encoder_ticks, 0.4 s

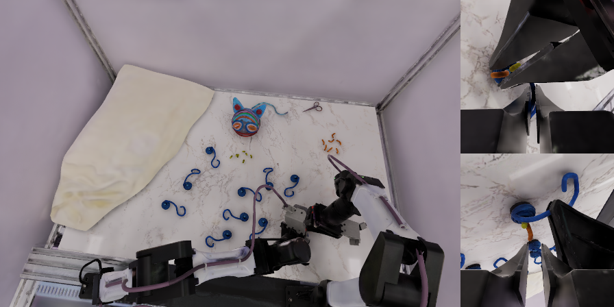R joints -10 96 56 -71 -15 94, 206 -257 56, -29 32 -90, -90 21 37, 15. L joints -77 131 87 10 -22 -52, 170 -270 39, 53 -66 -53, -40 -74 53, 5. Camera 54 -30 864, 44 2 -90, 6 -100 1
1933,3143,2688,1239,1875,3121,15,1169,3542,3038,2165,1800,1451,5

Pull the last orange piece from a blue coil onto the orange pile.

1931,3160,2657,1287,1877,3119,16,1169,3542,3038,2165,1800,1451,0
